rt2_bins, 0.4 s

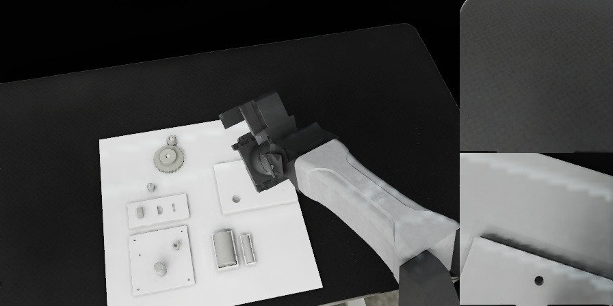R 427 -126 55, 43 13 -89, 28 -96 0, 0. L 361 368 84, 72 18 -67, 22 -98 -2, 10. Camera 145 -1 763, 44 -10 -89, -22 -98 0

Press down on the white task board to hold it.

0 128 128 124 128 128 128 255 143 54 127 111 132 108 255
